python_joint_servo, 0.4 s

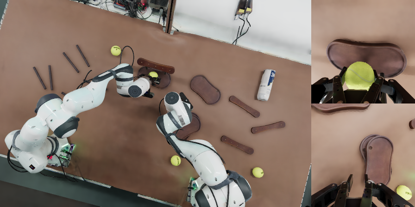R joints 42 18 -3 -115 -2 119 82, 404 -197 128, -19 -21 -96, -62 -73 28, 30. L joints -33 48 -8 -88 47 160 99, 619 18 63, 46 -16 -87, 0 98 -18, 63. Camera 367 -64 1436, 6 1 -100, 28 -96 1
right.servo_j([0.737, 0.321, -0.053, -2.014, -0.038, 2.073, 1.437])
right.gripper.move(0.030)
left.servo_j([-0.580, 0.844, -0.141, -1.544, 0.821, 2.790, 1.729])
left.gripper.move(0.063)

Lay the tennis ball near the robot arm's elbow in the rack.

right.servo_j([0.735, 0.291, -0.058, -2.097, -0.018, 2.092, 1.501])
left.servo_j([-0.602, 0.907, -0.119, -1.492, 0.846, 2.806, 1.726])
left.gripper.move(0.023)
